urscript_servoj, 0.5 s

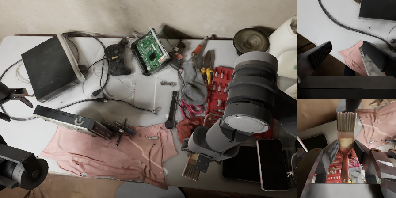R joints -23 69 28 -104 77 112 -89, 350 -186 146, -7 4 -100, 27 96 2, 38. L joints -128 -105 88 -102 22 146 -33, 436 413 139, -13 0 -99, 66 -74 -8, 74. Camera 301 -100 734, 34 12 -93, 10 -99 -9
servoj([-0.4081, 1.2090, 0.4930, -1.8076, 1.3424, 1.9502, -1.5519]) # right
rq_move(126) # right
servoj([-2.2402, -1.8385, 1.5326, -1.7793, 0.3915, 2.5505, -0.5703]) # left
rq_move(2) # left

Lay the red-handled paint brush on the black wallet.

servoj([-0.4499, 0.9684, 0.4169, -1.8358, 1.3894, 1.9793, -1.9451]) # right
rq_move(186) # right
